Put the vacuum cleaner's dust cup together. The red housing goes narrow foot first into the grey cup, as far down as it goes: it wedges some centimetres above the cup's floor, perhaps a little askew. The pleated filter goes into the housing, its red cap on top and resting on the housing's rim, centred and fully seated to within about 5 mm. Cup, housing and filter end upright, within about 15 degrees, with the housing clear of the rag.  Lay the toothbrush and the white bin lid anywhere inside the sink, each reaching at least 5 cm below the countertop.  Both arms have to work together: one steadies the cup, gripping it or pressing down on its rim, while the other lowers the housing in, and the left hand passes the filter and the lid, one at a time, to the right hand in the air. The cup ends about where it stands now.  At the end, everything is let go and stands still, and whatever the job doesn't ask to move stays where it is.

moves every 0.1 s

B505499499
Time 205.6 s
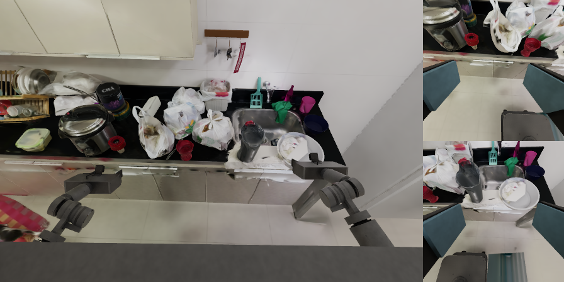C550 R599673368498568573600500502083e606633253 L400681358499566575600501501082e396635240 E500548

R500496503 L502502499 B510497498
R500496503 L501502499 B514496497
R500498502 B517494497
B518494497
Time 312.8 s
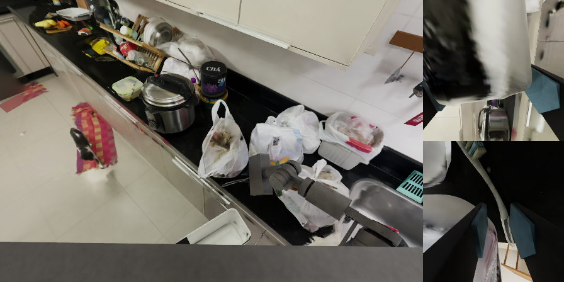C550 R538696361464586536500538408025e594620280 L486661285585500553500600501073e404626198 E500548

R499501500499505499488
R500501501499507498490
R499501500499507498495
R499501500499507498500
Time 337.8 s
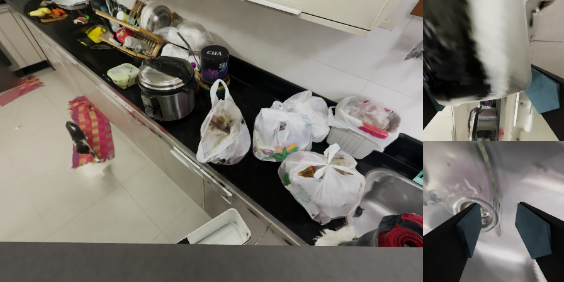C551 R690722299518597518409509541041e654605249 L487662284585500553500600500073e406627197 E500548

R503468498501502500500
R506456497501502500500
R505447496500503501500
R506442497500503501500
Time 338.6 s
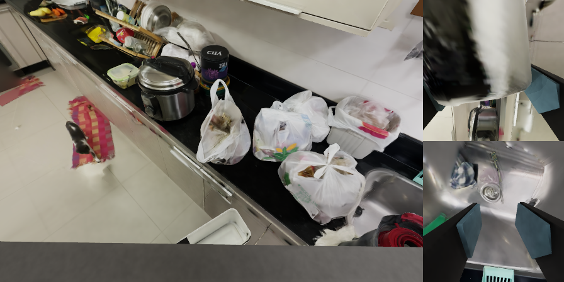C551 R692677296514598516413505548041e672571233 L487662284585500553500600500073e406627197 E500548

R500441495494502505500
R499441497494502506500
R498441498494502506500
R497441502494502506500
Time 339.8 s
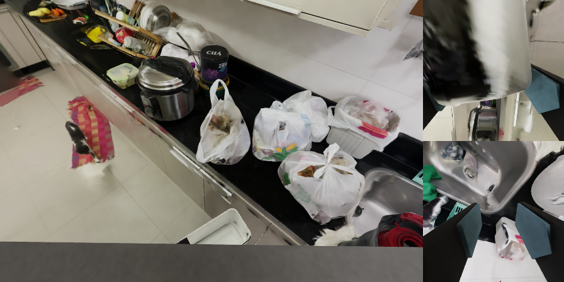C551 R677612320487597519401485508041e671569252 L487662284585500553500600500073e406627197 E500548

R466469539510481503500e485511544
R454480533507481500500
R447488525503482496500
R446493520502482494500
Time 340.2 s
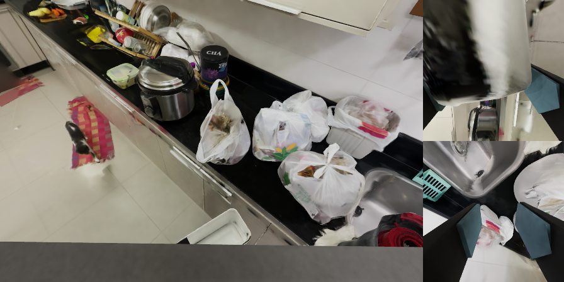C551 R657604333483596522403488479041e664573268 L487662284585500553500600500073e406627197 E500548

R443495519503483495500
R443496518503483495500
R444496518503483495500
R443496518502483495500
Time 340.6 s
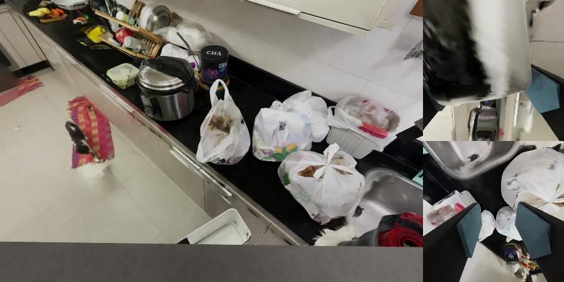C551 R633602341485596522411497455041e653577283 L487662284585500553500600500073e406627197 E500548

R442496518502482495500
R439498514503482495500
R438499510503482495500
R442503497501479497500
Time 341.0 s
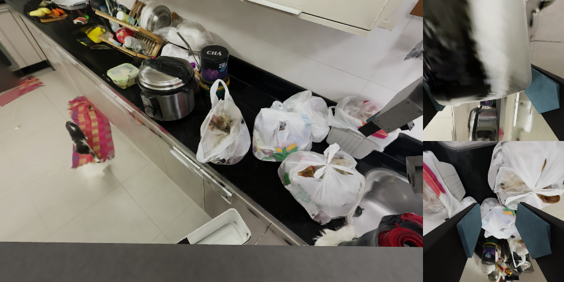C551 R608601346487597521427505432041e633582298 L487662284585500553500600500072e406627197 E500548

R441507486499477499500
R446509480498477499500
R448511476498477499500
R448511474498478499500
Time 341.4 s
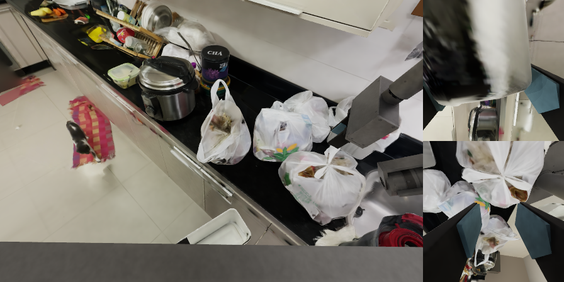C551 R584604337482597513455504411041e621586302 L487662284585500553500600500072e406627197 E500548

R448511474498478499500
R449512474498478500500
R449512474498478500500e473505504
R449515474498478500500e471506502
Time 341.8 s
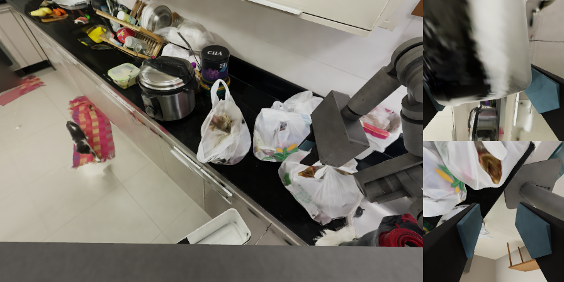C551 R562610326479598504487501401041e609589304 L487662284585500553500600500072e406627197 E500548

R450517474497480501500
R450520474496481503500
R452523475496482504500
R452524475496483504500
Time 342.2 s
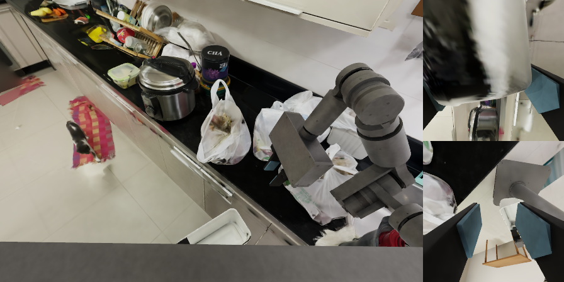C551 R542617316476597493514497401041e597594303 L487662284585500553500600500072e406627197 E500548

R452524475496483504500
R453524475496483504500
R453524475496483503500
R457524476496485503500
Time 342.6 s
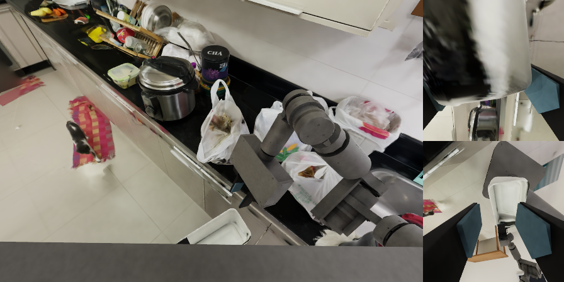C551 R519629305473594480542493410041e584599299 L487662284585500553500600501072e406627197 E500548

R461522478496486503500
R475526486498491502500e491503495
R487531493499496501500e503506496
R496528497
